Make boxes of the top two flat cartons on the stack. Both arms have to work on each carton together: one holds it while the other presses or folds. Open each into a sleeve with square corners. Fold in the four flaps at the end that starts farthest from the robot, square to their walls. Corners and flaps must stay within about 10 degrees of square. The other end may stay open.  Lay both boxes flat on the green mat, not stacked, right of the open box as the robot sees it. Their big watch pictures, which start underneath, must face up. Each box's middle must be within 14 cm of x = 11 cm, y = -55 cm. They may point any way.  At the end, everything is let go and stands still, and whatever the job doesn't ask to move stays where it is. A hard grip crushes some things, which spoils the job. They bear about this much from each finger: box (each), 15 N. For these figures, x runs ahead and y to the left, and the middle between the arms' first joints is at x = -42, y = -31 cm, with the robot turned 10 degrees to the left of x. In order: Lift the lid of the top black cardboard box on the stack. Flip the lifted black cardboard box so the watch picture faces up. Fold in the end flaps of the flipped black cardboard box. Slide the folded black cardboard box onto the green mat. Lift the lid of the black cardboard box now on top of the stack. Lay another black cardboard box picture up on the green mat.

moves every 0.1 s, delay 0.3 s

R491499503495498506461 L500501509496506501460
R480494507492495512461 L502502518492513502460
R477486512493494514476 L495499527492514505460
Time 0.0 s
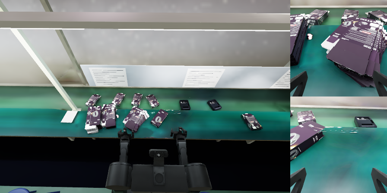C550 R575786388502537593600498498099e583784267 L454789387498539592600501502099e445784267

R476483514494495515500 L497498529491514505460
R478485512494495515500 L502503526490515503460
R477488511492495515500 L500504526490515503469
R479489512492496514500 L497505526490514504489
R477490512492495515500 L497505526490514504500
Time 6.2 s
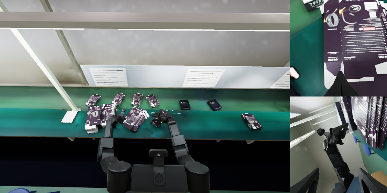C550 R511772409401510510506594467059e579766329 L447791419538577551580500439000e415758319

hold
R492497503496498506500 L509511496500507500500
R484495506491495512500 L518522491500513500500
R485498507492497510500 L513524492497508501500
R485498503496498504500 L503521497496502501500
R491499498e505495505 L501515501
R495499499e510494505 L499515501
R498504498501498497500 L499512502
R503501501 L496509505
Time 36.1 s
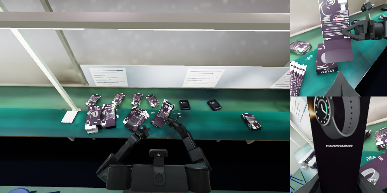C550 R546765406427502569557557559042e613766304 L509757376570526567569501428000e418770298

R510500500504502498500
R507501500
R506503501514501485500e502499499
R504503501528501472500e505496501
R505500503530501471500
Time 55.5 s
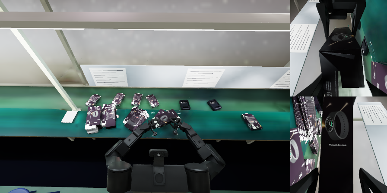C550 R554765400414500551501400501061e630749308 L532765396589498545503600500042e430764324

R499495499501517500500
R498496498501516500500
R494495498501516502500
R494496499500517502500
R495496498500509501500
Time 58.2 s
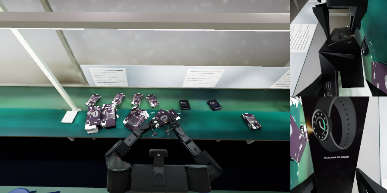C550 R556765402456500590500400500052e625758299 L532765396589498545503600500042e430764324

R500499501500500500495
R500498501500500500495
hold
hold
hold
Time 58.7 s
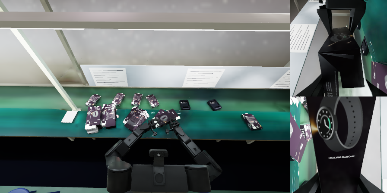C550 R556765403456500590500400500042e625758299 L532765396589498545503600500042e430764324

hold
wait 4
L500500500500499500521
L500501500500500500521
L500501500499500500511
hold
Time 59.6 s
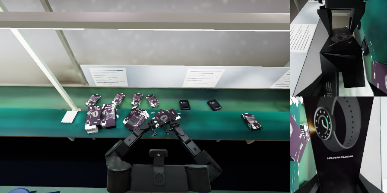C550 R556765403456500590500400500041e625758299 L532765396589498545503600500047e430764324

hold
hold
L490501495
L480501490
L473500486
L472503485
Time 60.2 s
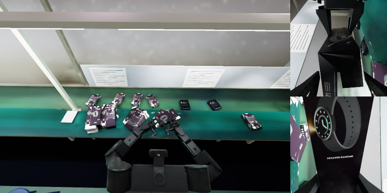C550 R556765403456500590500400500041e625758299 L532765396590498545502600500062e430764324

L481503486
L486500489
L488498490
L487500491
L488502491
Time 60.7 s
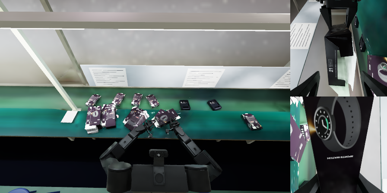C550 R556765403456500590500400500041e625758299 L522766393589499545501600500062e421762319

L490502492
L491501493
L494501495479501489495
L497500496460501479495
L499499497458500478495
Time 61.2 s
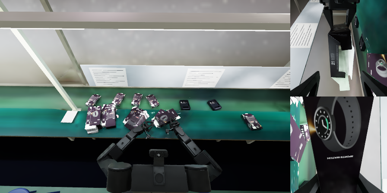C550 R556765403456500590500400500041e625758299 L517765390589498545502600500062e418762316

L501497496456501476495
L503497497457501476495
L500500500457500477495
L498505501455500478495
L497510503454499479495
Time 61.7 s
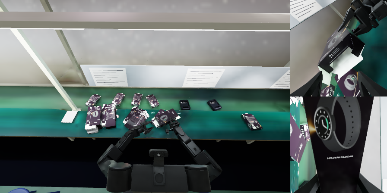C550 R556765403456500590500400500041e625758299 L516766389590499544531572438053e418764313

L496511505471497495495
L497512504488497511495
L497502503493497514495
L500494500494499513495
L501489500498501507495
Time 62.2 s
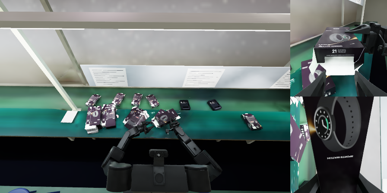C550 R556765403456500590500400500041e625758299 L516767390589508545545498411042e425770309

L502490499502501501495
L501498497501501500495
L501501496500501500495
L501501496500501500495
L501501496500501500495
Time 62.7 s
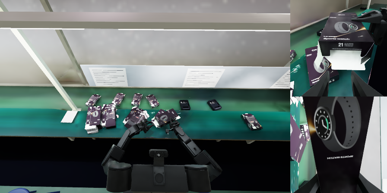C550 R556765403456500590500400500041e625758299 L515767391585524546548498412032e424768312

L500500497500500500495
L500500498500500500495
L501500499500500500495
L500500500500500500495
L500500500500500500495
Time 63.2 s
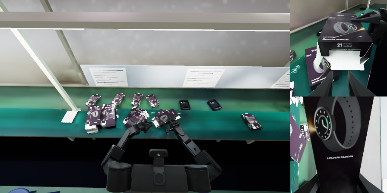C550 R556765403456500590500400500041e625758299 L515767391585524546548499412021e424768312

L500501500500500500495
L500501500500500500495
L500500500500500500495
L500500500500500500495
hold
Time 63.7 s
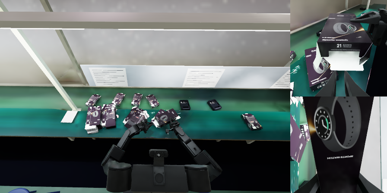C550 R556765403456500590500400500041e625758299 L515766391585524546548499412011e424768312

hold
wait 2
L493501514500500501500
L486501527499501501500
L479503540
L481504533499497502500
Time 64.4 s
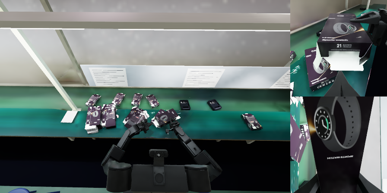C550 R556765403456500590500400500041e625758299 L516766390586524545547499412000e424768312

L490507529498498502500
L496506530
L503503529
L512501517
L521504494
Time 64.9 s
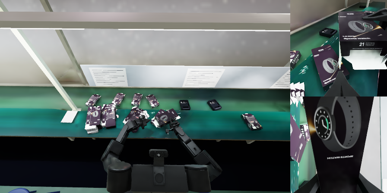C550 R556765403456500590500400500041e625758299 L510767402586526544545499411000e423763320

L521504482
L521501478
L526502477
L525499483
L521497488
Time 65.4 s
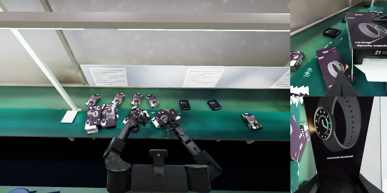C550 R556765403456500590500400500041e625758299 L513767407585527546548500412000e426762324

L515499492
L512501494
L503501482
L494500469
L493499473
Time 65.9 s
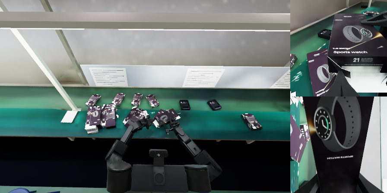C550 R556765403456500590500400500041e625758299 L521767400585526545547500412000e430766320

L495497476
L501493473
L505492464
L513498468
L520498476
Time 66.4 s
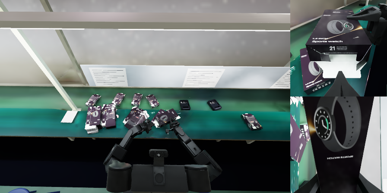C550 R556765403456500590500400500041e625758299 L521768389585527545547499411000e428770313

L520498493
L519499504500502497500
L507502520
L500505529
L500502527
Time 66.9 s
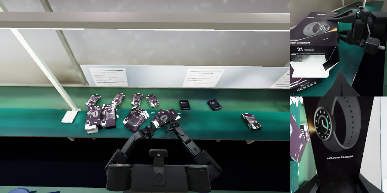C550 R556765403456500590500400500041e625758299 L527767378586526545546499411000e431774306

L502502521
L504502514
L504500512
L489499506
L473500501
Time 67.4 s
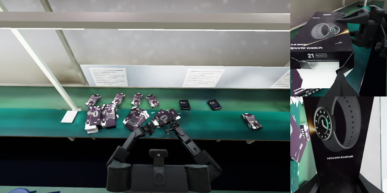C550 R556765403456500590500400500041e625758299 L527768386585527545546500411000e432772311

L474501502
L475512508500497501538
L483521505500499499538
L496530510498498500527
L506537516496497502507
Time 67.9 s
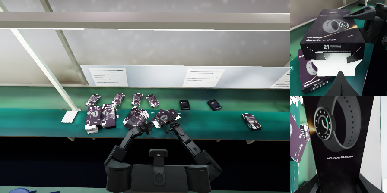C550 R556765403456500590500400500041e625758299 L521768388586526544546500411006e428770312

L509518510496498500500
L509500502
L501487501
L498479500
L500475502
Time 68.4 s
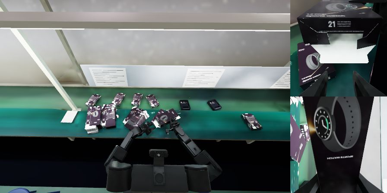C550 R556765403456500590500400500041e625758299 L521778391585527545547499412038e429771311

L500474505503499498500
L503476508502499498500
L507476509
L508481510
L510484508502500497500
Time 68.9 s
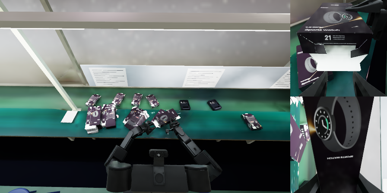C550 R556765403456500590500400500041e625758299 L521773389585528544546498411038e429771312

L508488506
L507492507
L508493508
L508493507
L506496506
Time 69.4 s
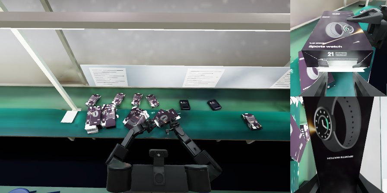C550 R556765403456500590500400500041e625758299 L524768392585527544546499411038e431770315

L504499505
L503499505
L503499505
L503499505
L503499505
